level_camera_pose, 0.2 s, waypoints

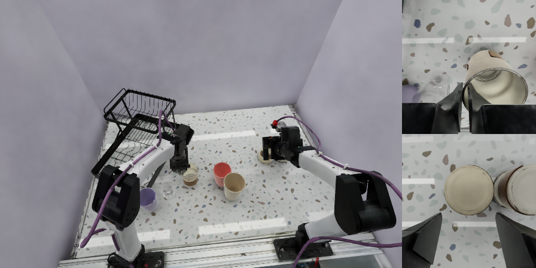R 302 777 508, -9 73 68, 99 3 10, 75. L -109 771 421, -3 96 27, 100 1 8, 7. Camera 873, -2 78 63, 100 3 0
R575694377491573568599503510075 L473693355497596527600501508007

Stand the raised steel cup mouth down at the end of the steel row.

R573685374482571568598515511075 L477676357509594531599487509000
